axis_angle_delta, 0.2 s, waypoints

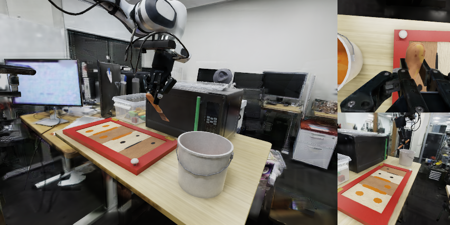R 515 -204 236, -37 0 -93, 0 100 0, 23. Camera 74 -554 354, 81 52 -27, 55 -83 5

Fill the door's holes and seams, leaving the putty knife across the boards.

position: 0.0 8.3 -2.6; rotation: -0.11 -0.96 -0.27 2.3; gripper: 0.0
